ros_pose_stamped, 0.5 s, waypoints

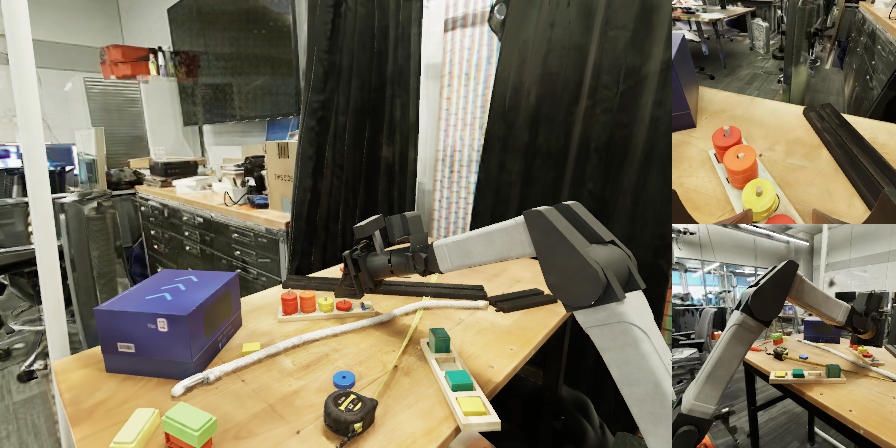R 621 -53 57, 92 26 -31, 28 -96 3, 51. Camera 67 476 393, 72 -66 -23, -68 -73 -2
pose: {position: {x: 0.6213, y: -0.0530, z: 0.0569}, orientation: {x: -0.798, y: -0.125, z: -0.585, w: 0.072}}
gripper: {position: 0.0510}

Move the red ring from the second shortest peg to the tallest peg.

pose: {position: {x: 0.6222, y: -0.0527, z: 0.0261}, orientation: {x: -0.812, y: -0.118, z: -0.567, w: 0.077}}
gripper: {position: 0.0504}
